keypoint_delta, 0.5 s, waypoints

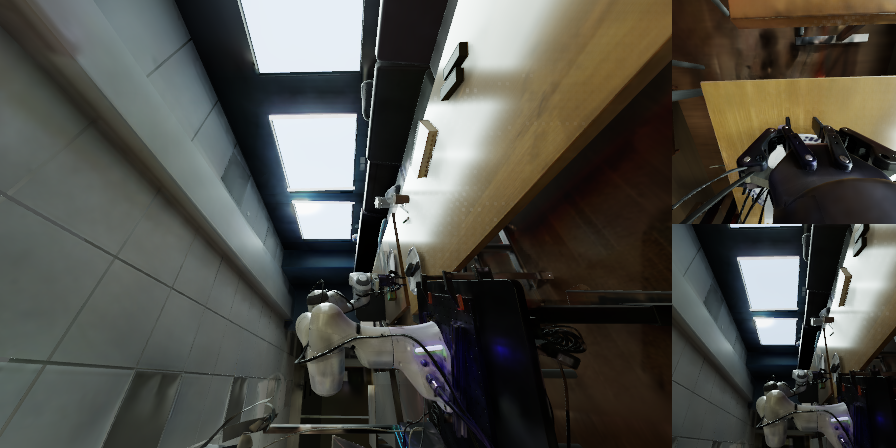R 1459 381 143, 1 100 4, 42 3 -91, 44. Camera 414, 99 -3 -15, 3 100 0

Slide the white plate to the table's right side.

R502516500497502495499498486
